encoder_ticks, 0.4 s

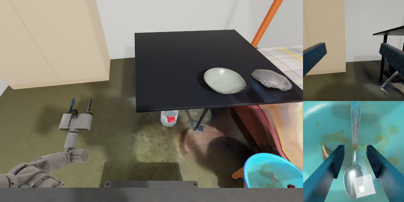R joints -110 66 141 -46 67 47 -75, 225 -736 313, 42 -11 -90, -25 -97 0, 38. L joints -111 -93 114 -12 -26 -71 9, 645 425 624, 97 0 24, 0 -100 0, 94. Torso joints 18. Base. Camera 62 -1 1282, 66 0 -75, 0 -100 0
792,2804,3655,1520,2806,2578,1199,38,783,989,3345,1907,1757,1237,2146,94,18,0,0,2048

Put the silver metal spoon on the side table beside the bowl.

831,2801,3651,1619,2844,2536,1119,38,783,989,3345,1907,1757,1237,2146,94,18,0,0,2048
